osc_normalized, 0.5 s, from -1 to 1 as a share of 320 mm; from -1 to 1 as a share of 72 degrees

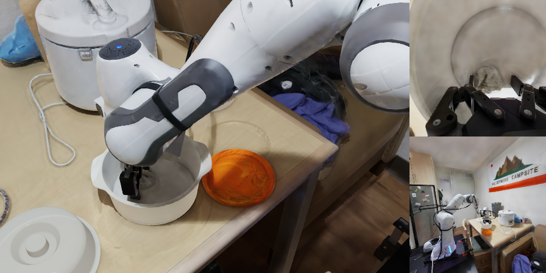R 647 208 9, 0 0 -100, -63 78 0, 76. Camera 121 508 758, 51 -47 -72, -68 -73 0

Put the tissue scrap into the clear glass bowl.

[-0.001, 0.002, 0.020, 0.003, 0.000, 0.002, -0.09]
